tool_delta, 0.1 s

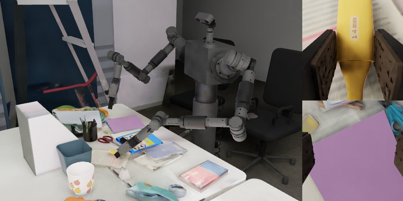R -247 699 1835, -22 98 -2, 3 2 100, 60. L -164 816 1439, -61 71 36, 51 0 86, 26. Camera 846, 0 34 94, 100 0 0

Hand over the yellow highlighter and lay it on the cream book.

R508511503504501485499 L500500500500500500498
